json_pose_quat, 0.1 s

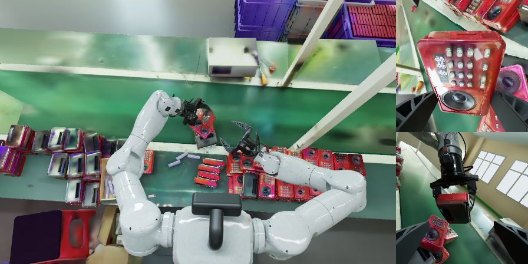R 449 -76 227, 62 78 -10, 71 -51 49, 89. L 537 30 186, 11 -74 -66, -61 47 -63, 73. Camera -10 50 1315, 38 1 -93, 6 -100 1
{"right": {"position": [0.449, -0.076, 0.227], "rotation": [0.127, -0.563, -0.481, -0.660], "gripper": 0.089}, "left": {"position": [0.537, 0.030, 0.186], "rotation": [0.086, 0.319, -0.853, 0.404], "gripper": 0.073}}

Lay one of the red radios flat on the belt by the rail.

{"right": {"position": [0.472, -0.031, 0.225], "rotation": [0.131, -0.493, -0.533, -0.675]}, "left": {"position": [0.529, 0.016, 0.193], "rotation": [0.174, 0.329, -0.783, 0.498], "gripper": 0.033}}
